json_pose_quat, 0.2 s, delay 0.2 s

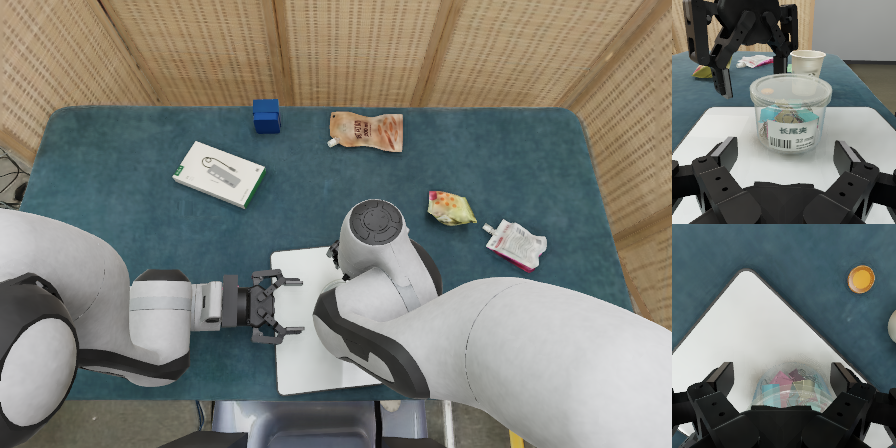R 408 -81 66, 0 0 -100, -62 -78 0, 85. L 352 33 50, 9 -96 -27, -100 -9 -1, 85. Camera 218 -25 869, 36 -1 -93, 3 -100 2
{"right": {"position": [0.408, -0.081, 0.066], "rotation": [0.002, -0.944, 0.331, -0.001], "gripper": 0.085}, "left": {"position": [0.352, 0.033, 0.050], "rotation": [0.404, 0.588, -0.539, 0.449], "gripper": 0.085}}

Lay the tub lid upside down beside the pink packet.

{"right": {"position": [0.408, -0.082, 0.066], "rotation": [0.000, -0.945, 0.327, 0.001]}, "left": {"position": [0.350, 0.055, 0.062], "rotation": [0.398, 0.598, -0.531, 0.450]}}
